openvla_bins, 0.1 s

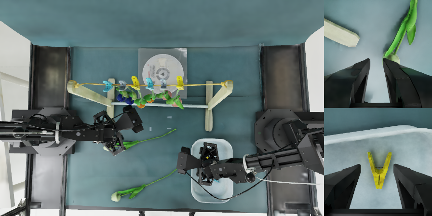R 162 206 902, -6 8 100, 16 -98 9, 37. L -174 91 831, 2 11 99, 48 87 -10, 14. Camera 975, -3 -10 -99

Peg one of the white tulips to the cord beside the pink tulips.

128 128 132 128 128 128 153 128 128 128 128 128 128 59
